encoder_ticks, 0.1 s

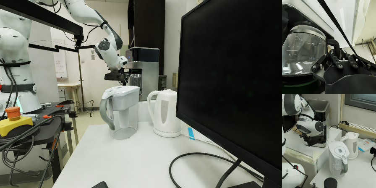R joints 19 15 -12 -133 100 145 -133, 576 147 127, 43 60 -67, -81 59 0, 38. Camera 364 -817 221, 34 92 -19, 94 -34 0
2269,2218,1908,535,3182,3696,537,38

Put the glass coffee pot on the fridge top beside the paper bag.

2269,2218,1908,535,3182,3696,537,0
